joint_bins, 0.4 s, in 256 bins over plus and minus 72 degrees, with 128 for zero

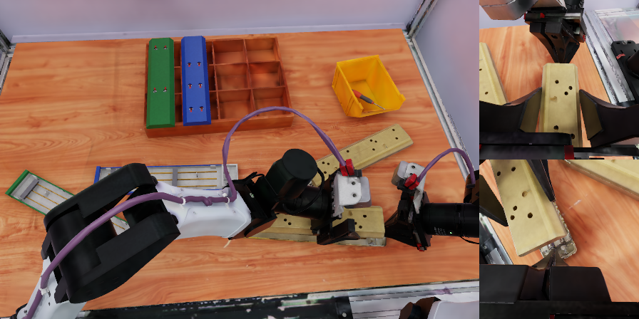R joints -31 89 40 -56 -48 -92, 198 -303 33, 24 73 -64, 85 -48 -23, 0. L joints -60 127 74 36 34 9, 206 -235 75, -9 -97 -24, -100 9 2, 63. Camera 7 -1 697, 46 -2 -89, -1 -100 2

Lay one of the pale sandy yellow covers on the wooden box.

128 127 128 129 128 129 0 128 128 128 127 128 129 66
